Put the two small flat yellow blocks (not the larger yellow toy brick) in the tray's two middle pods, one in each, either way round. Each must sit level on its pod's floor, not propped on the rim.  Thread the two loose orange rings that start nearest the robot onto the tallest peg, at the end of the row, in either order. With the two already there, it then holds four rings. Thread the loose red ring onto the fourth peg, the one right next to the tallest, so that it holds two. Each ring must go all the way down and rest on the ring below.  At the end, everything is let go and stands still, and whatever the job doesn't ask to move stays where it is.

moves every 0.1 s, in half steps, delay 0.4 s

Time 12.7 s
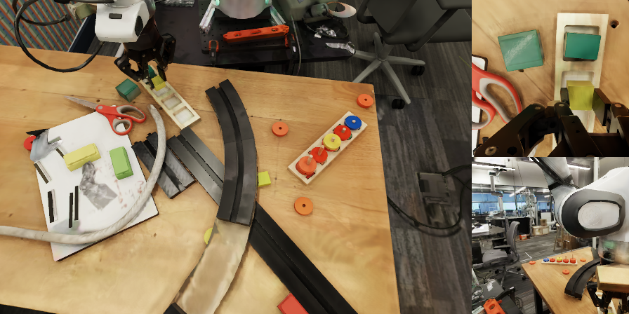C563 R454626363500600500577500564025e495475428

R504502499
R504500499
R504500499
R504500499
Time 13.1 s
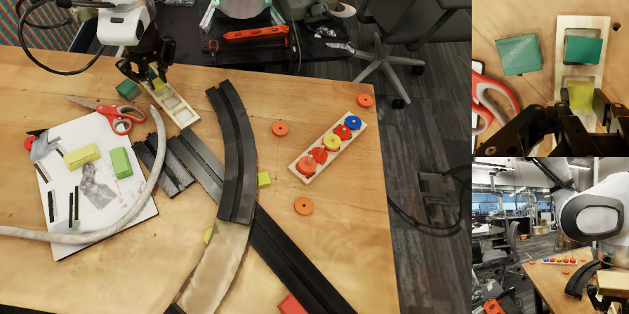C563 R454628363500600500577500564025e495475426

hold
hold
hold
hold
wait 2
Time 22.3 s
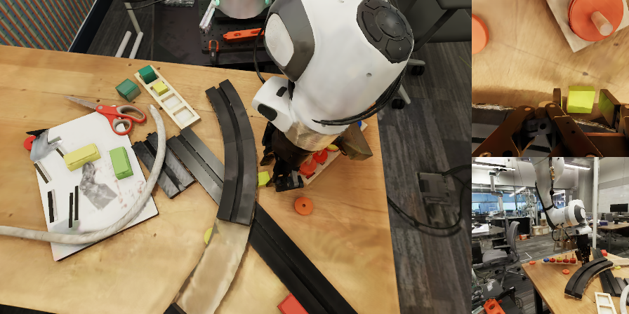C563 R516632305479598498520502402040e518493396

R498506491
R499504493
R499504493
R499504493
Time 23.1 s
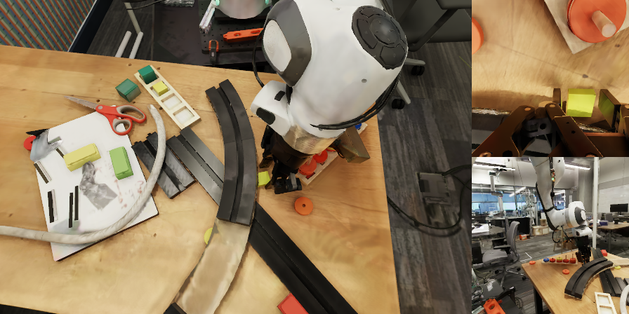C563 R516633304479598497520502402040e518494395

R504498504
R505498506
R504498504
R501498504
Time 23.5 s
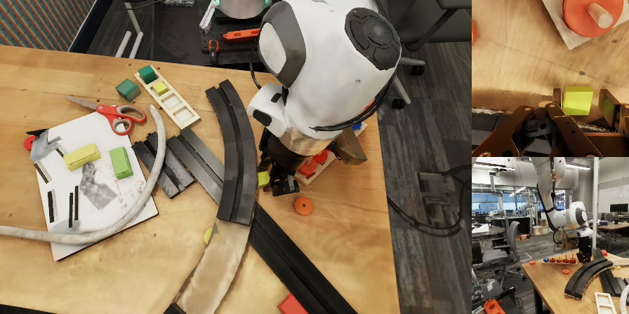C563 R515634303479598496520500402040e517494395

R500498503
R498498504
R498498504
R500498503
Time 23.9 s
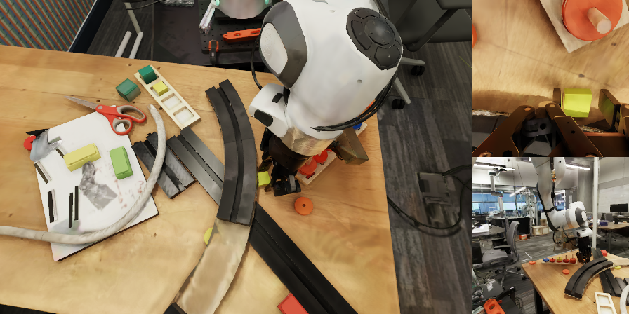C563 R516634303480598496520500402040e517494395

R500498503
R501496501
R500496503
R500496503500500500460
R500496503500500500460
R501496501500500500463
R501498501500500500472
R501498501500500500473
R500500500500500500473
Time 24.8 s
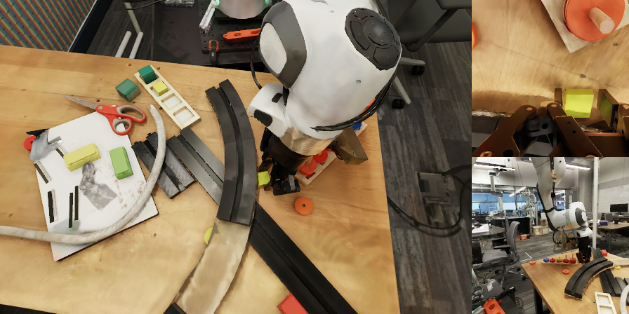C563 R516634304480598496520500402028e517494395

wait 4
R510498502
R517494504
R527486506
R531478507
R525454507501496501490
R518434511503492503490
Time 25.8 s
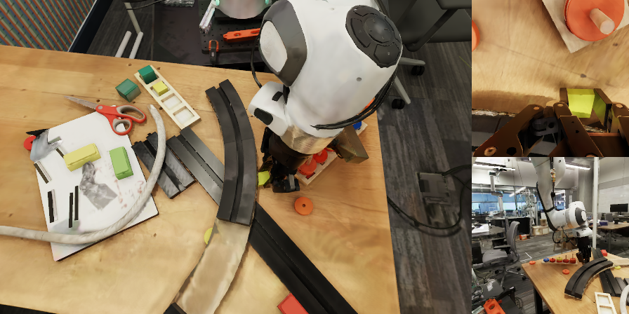C563 R516634304480598496520500402027e517494395

R511414512503476503490
R506404513503462503490
R492406526503450503490
R477412540504444502490
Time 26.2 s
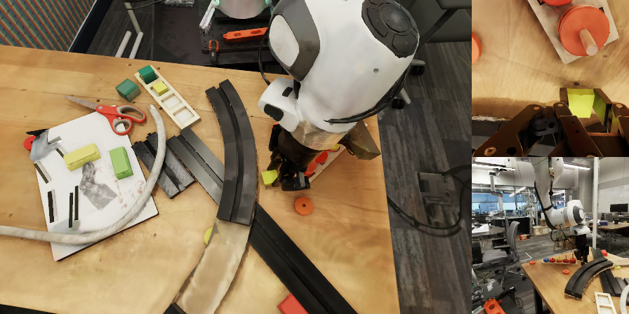C563 R520631303481598495521499402027e517492397

R456432556504442502490
R443448565504440502490
R433468569503440500490
R433482572503440500490
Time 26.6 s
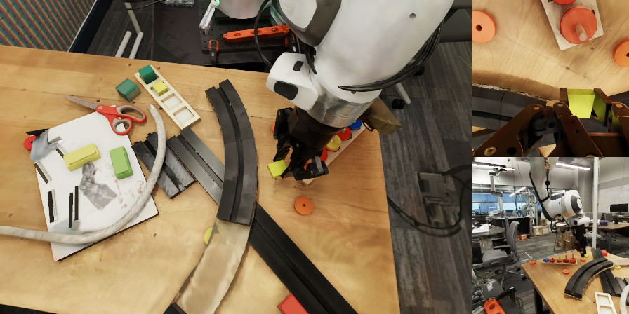C563 R521616304481598490540498408027e515485406

R431490570501438499490
R433494569501438499490
R434494568500438500490
R434494568500440497490
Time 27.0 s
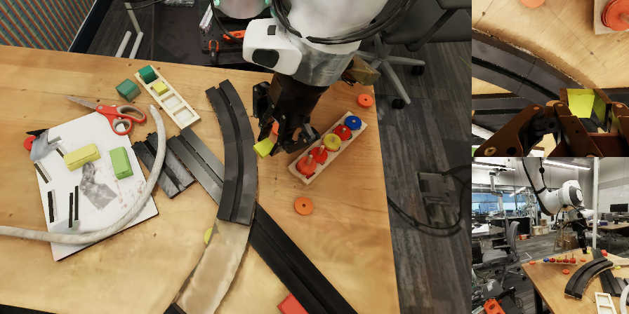C563 R512610312483598487563500422027e510479416

R436492566500442497490
R435490565500442497490
R432490562499442499490
R431490560497440497490
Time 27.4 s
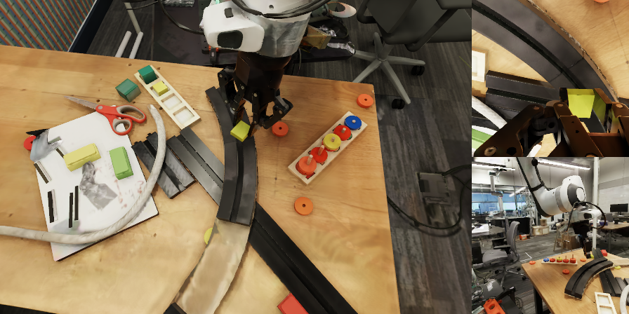C563 R502610322487598484583501444027e506476424

R429490559497440497490
R429490559496442498490
R428490557497442500490
R431490557496442498490
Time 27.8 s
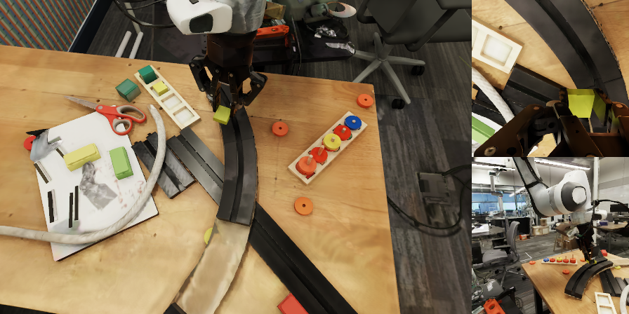C563 R492610332493598482595501469027e503473432

R429490556496440498490
R432490556496440498490
R435494553497440497490
R439498552499440496490
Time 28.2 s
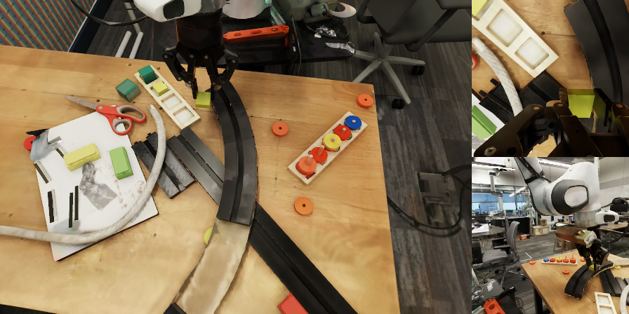C563 R482610341499598481600501497027e501472439

R444512545499440496490
R444526537496442496490
R464522519497458497490
R470534506497460497490
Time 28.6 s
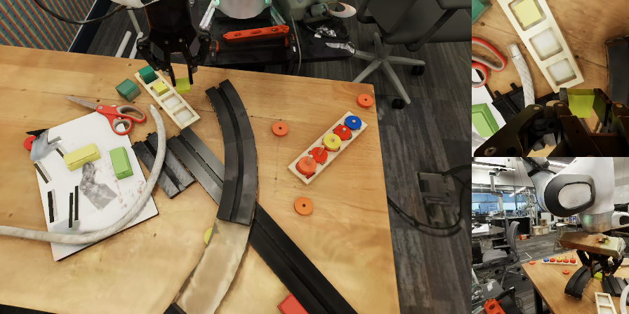C563 R470611351504598482597501525027e497472444

R476544495499462499490
R475550490500462500490
R470540484503472503490
R469534477501480504490
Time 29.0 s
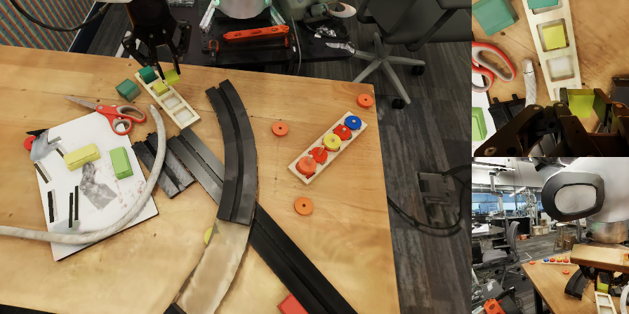C563 R465614357510598482589500546027e495472445

R472528472501486504490
R473526470500490503490
R474524472500492503490
R474522472500492503490
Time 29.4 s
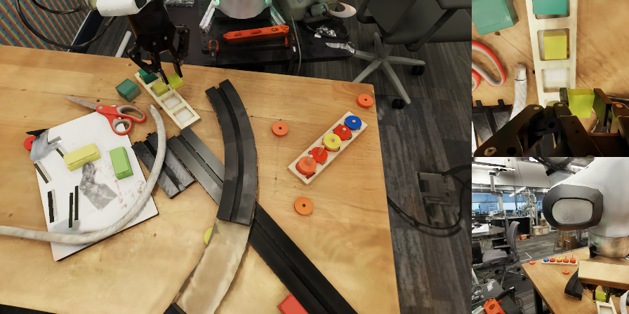C563 R464620359513598484581499558027e495473438

R477522472500492503490
R479520471499492501490
R482518471497494503490
R482512471497494503490
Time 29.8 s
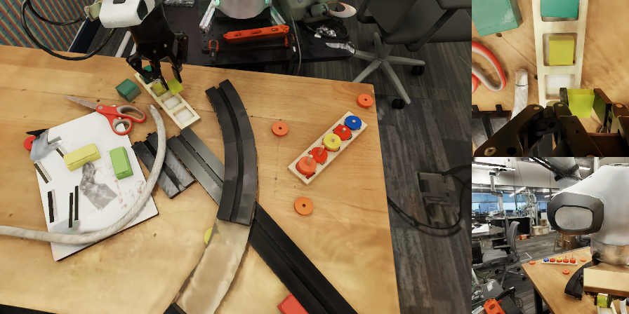C563 R464624359514598484580499561027e497474432

R481508474
R481504474
R481500474
R481500474
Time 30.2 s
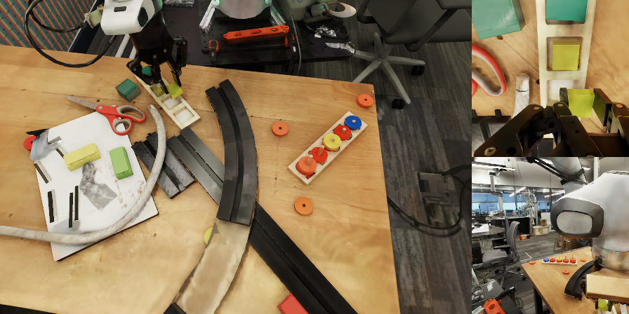C563 R463627358514598485579498562027e498475427

R481498474
R484500479
R488502487
R495504494
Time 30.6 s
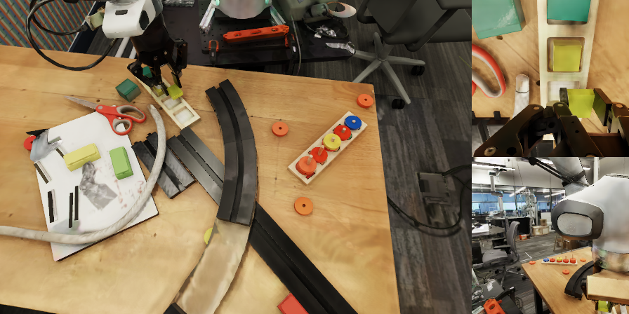C563 R463627358514598485578499562027e498475426

hold
hold
R503498503
R503496503
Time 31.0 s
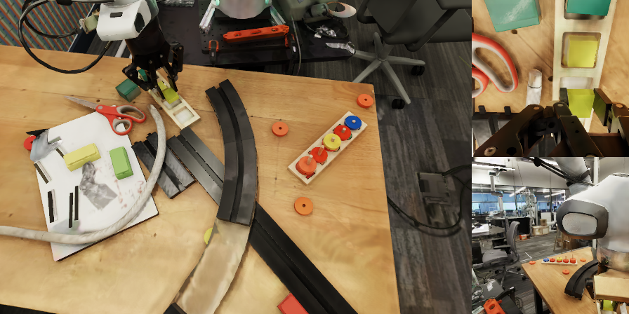C563 R461627355513598484577500563027e499476424

R503496503
R503496503
R503496503
R503496503
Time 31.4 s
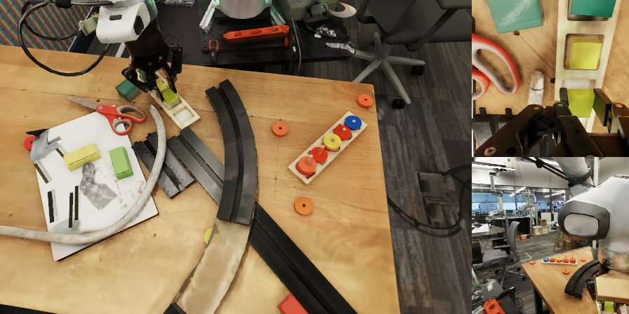C563 R461628355513598484577500564027e499476422

R503496503
R503496503
R503502500
R504508499
R504510499
R504514499
R503518500
R503518500
R499516501
R499516501
R497514500
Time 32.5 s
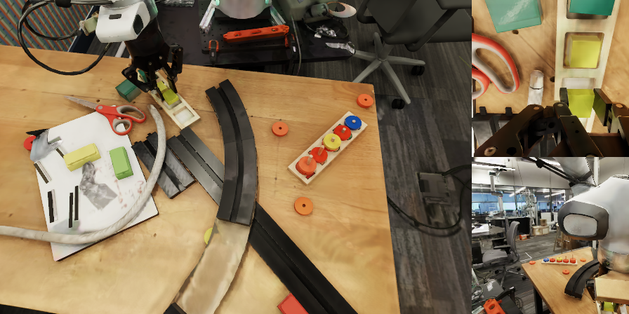C563 R461628354514598483578500563027e499476422

R497512500
R494512500
R493508498
R490504495
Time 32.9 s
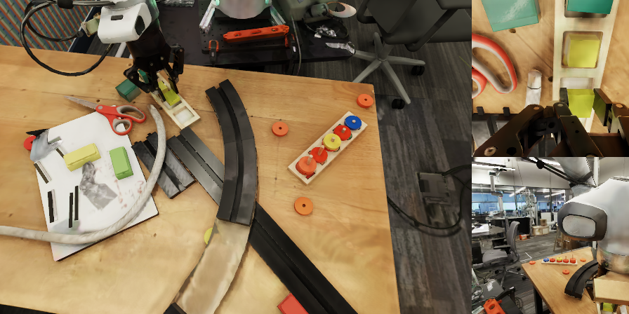C563 R462628355514598483578500563027e499477422

R490500495
R492498497
R496498498
hold
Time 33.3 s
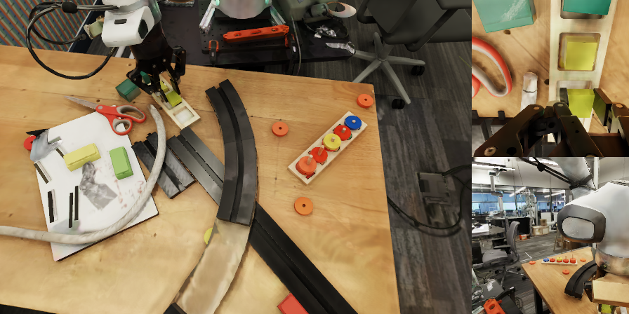C563 R462630355514598484577499564027e500477420

hold
hold
hold
hold
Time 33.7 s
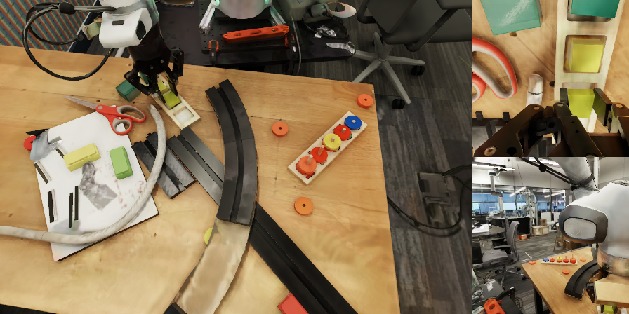C563 R461630355513598484577500563027e500478420

hold
R501502501
hold
R501504501500500500514
R501504501500500500514
R500504503501500499514
R500504503503500500507
R499504501
hold
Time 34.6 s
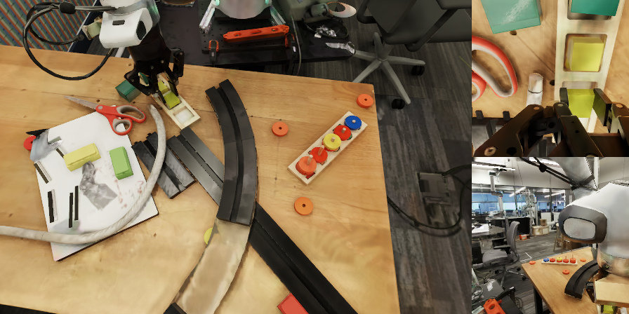C563 R461630354513598483577500563034e500478419

hold
hold
hold
hold
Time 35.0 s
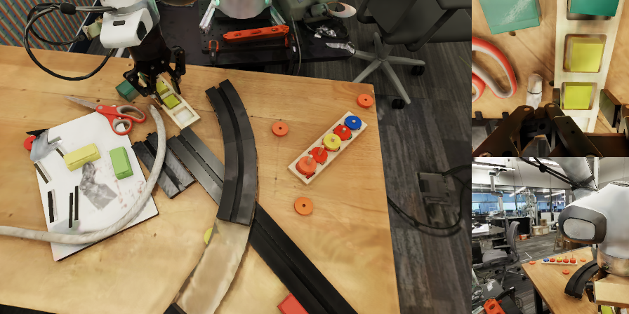C563 R461630355513598484577500563041e500478419

hold
hold
hold
hold
hold
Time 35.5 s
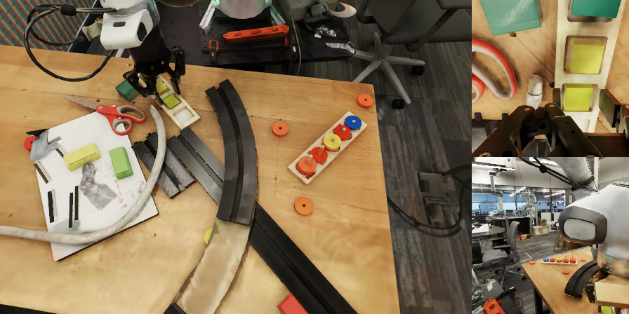C563 R461631355513598484577500564041e500478419

R503474500499502499516
R501448501500502500516
R492408497500502500513
R489376494500504500500
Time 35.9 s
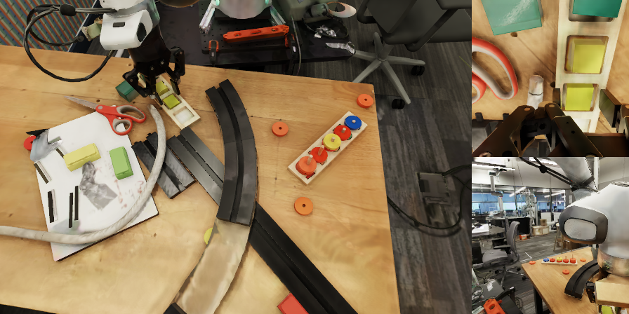C563 R461631354513598485577500563041e500478419

R475380485
R461398478496504496500
R449424476496504496500
R430454474501504499500
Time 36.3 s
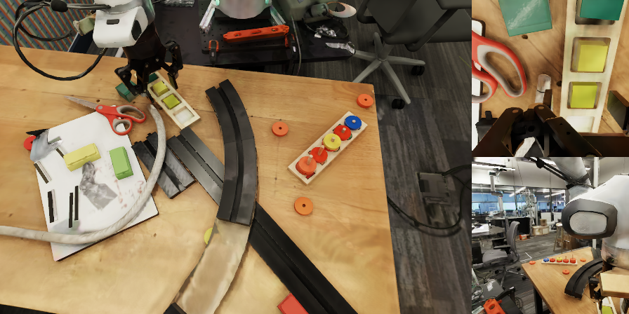C563 R457624354509599490577500564057e498476425

R421476469
R415490466506500503500
R410502460507498505500
R407508457507498505500
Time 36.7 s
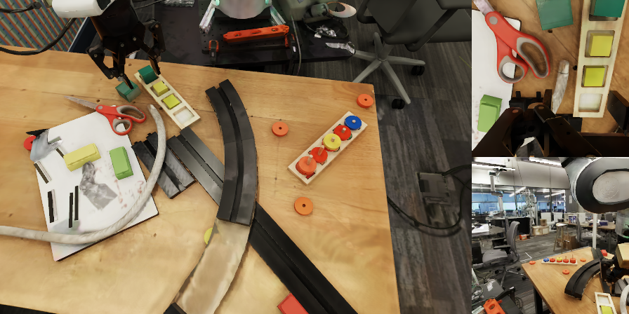C563 R450610350509599487579500561057e494474434

R406510456506496503500
R403510453506496503500
R403508453504496502500
R406508450504496502500
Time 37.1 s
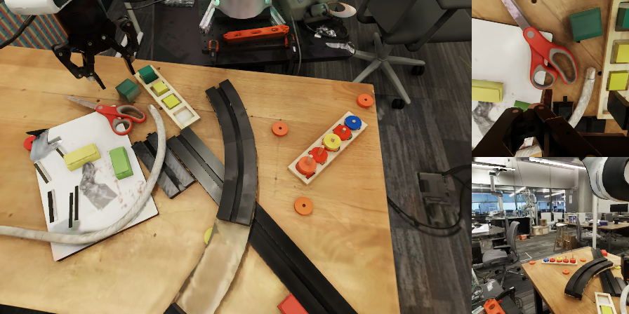C563 R439608347507599490581500559057e494475429

R406506447504496502500
R408508446
R409508445503496500500
R408510443501496501500
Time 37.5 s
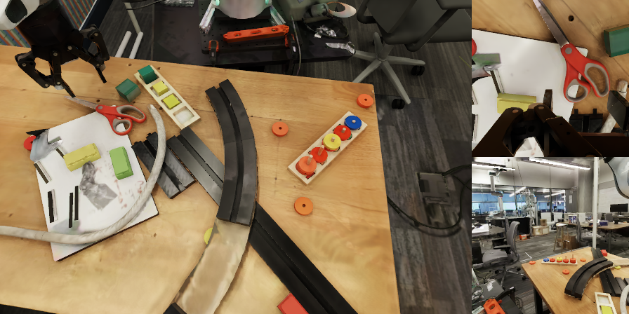C563 R423608341504600494582500558057e494480415

R408510440501496501500
R415510442501494501500
R422518444
R433522447500494500500
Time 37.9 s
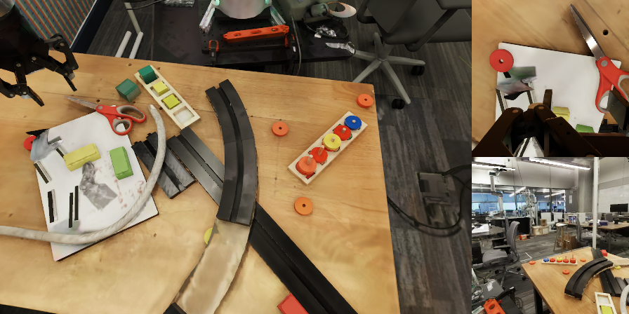C563 R410608337502600497582500557057e490487405

R443524452
R455520457499494499500
R469520460497494497500
R479520465496494496500
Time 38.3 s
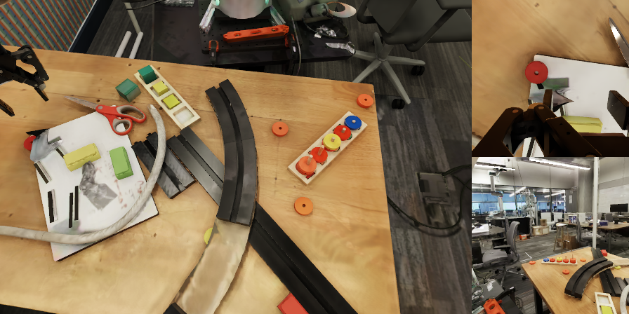C563 R398610332500600500583500556057e485495397

R487520468494494497500
R490518471494494497500
R494516473494494497500
R494514473494496497500
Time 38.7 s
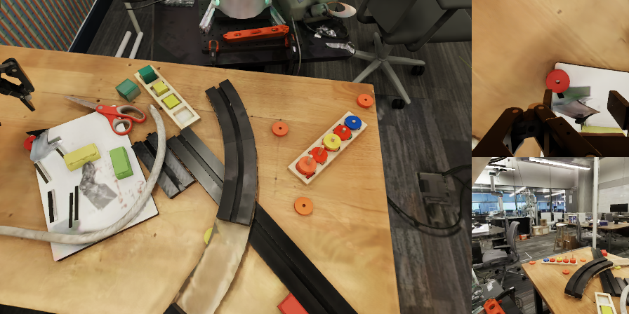C563 R392614329499600503583499556057e481501393

R494514473493496495500
R496510474493496495500
R498506477493496495500
R502500479493496495500
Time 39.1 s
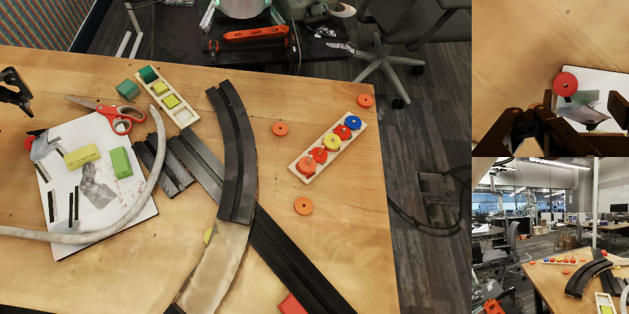C563 R390617328499600504583499556057e480504391

R504498480492496497500
R505496479492496497500
R507496481492496497500
R504496483494494497500
